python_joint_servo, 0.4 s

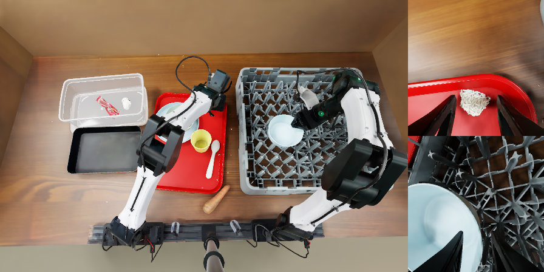R joints -22 109 90 -72 -19 -51, 348 -326 140, 10 33 -94, 49 -84 -24, 33. L joints -31 144 116 -36 -8 -14, 505 -41 22, 43 -11 -89, -26 -97 -1, 46. Camera 34 8 862, 35 -1 -94, -3 -100 0
right.servo_j([-0.385, 1.901, 1.562, -1.248, -0.332, -0.886])
right.gripper.move(0.033)
left.servo_j([-0.543, 2.512, 2.017, -0.633, -0.141, -0.252])
left.gripper.move(0.046)

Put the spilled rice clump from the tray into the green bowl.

right.gripper.move(0.034)
left.servo_j([-0.542, 2.515, 2.000, -0.616, -0.141, -0.250])
left.gripper.move(0.047)
